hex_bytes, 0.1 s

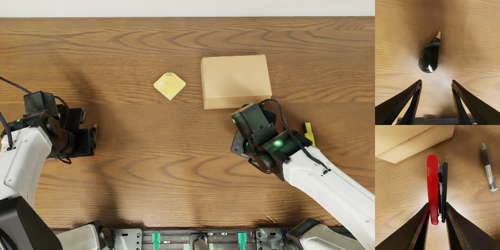R 167 697 191, 0 94 34, 95 10 -29, 26. L -289 718 184, 6 99 14, 99 -7 8, 55. Camera 789, 0 94 33, 100 0 0

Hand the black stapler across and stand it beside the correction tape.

81D7A67C18AE7B078EFE68178897917C5818797740
